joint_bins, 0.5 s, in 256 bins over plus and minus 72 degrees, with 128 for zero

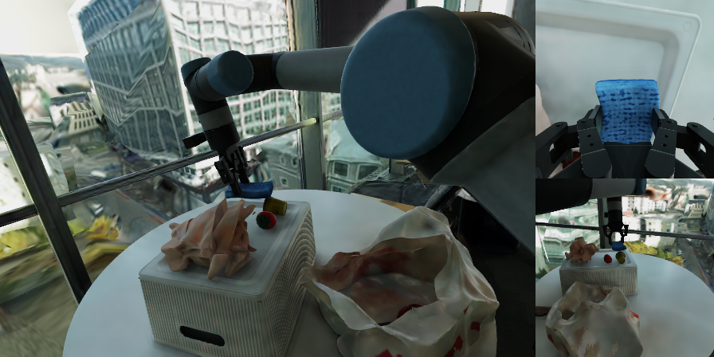R joints -177 -38 35 -77 -98 -39, 775 145 236, -16 -14 -98, 69 -73 0, 52. Camera 169 431 491, 80 -49 -34, -55 -83 -11

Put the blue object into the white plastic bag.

120 87 195 96 126 92 35
